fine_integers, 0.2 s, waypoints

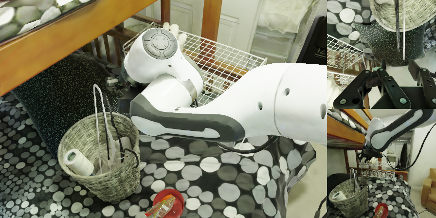R 662 378 453, 59 21 -78, -11 98 18, 46. Camera 3 396 1000, 70 -15 -70, -21 -98 0
66187,37785,45342,-626,24888,2767,4562

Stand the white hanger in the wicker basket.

66378,37813,45292,-604,24912,2739,4487
